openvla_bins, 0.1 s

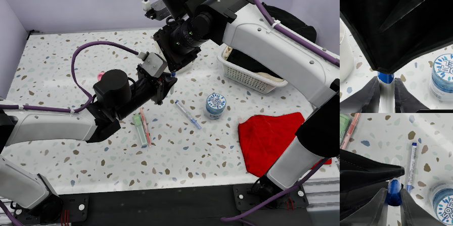R 8 -126 636, -39 6 92, 73 -59 35, 12. L 6 -100 675, 73 -58 37, 69 65 -33, 11. Camera 718, -1 -52 -85

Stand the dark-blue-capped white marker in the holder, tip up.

128 128 128 128 128 128 0 128 128 128 128 128 128 0
